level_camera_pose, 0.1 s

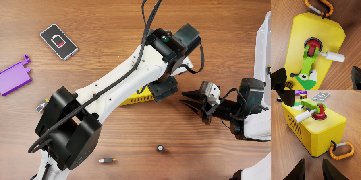R 155 847 254, -89 27 36, 38 0 93, 21. L 56 787 286, -6 99 13, 50 14 -85, 76. Camera 906, 1 95 31, 100 -1 0
R539712314411527536538500593021 L514697321494599513550514415076

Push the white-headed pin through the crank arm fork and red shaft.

R539712314411527536538500593020 L514703320493600507547510413076
